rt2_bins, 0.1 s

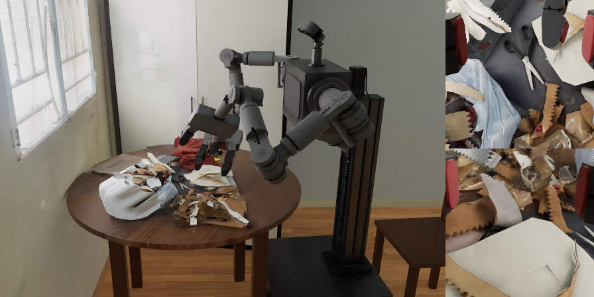R 422 -107 95, 35 87 -34, 94 -33 13, 106. L 482 -60 228, 26 -71 -65, -92 3 -40, 106. Camera 561 1777 880, -10 -93 -34, -99 10 0

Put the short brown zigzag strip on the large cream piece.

0 128 128 128 128 128 128 0 130 140 114 121 140 129 0
